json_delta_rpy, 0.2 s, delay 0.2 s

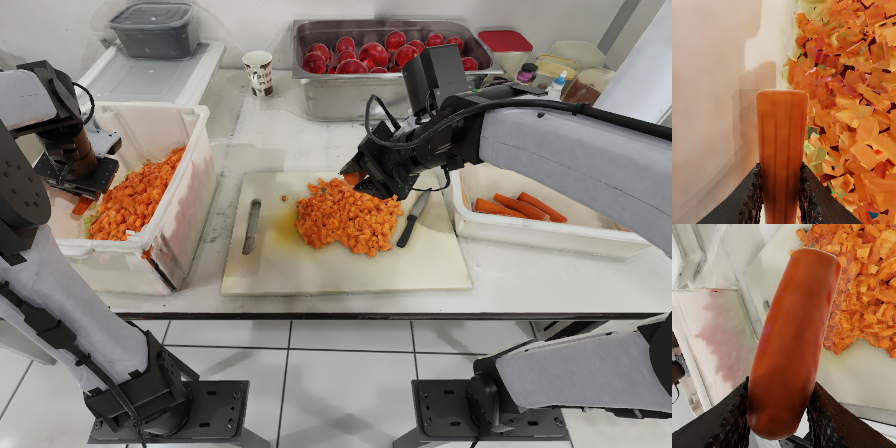R 307 -35 180, 35 61 -71, -35 -62 -70, 34. L 344 450 100, 17 38 -91, -2 -92 -39, 23. Camera -82 -2 562, 61 -1 -79, -1 -100 1

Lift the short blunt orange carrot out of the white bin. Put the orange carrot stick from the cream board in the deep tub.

{"right": {"position": {"x": -0.1, "y": 0.4, "z": 0.1}, "rotation": {"roll": -0.2, "pitch": -0.2, "yaw": 0.2}, "grip": 0.00}, "left": {"position": {"x": 0.2, "y": 0.8, "z": -0.6}, "rotation": {"roll": 0.1, "pitch": 0.0, "yaw": 0.1}, "grip": 0.00}}
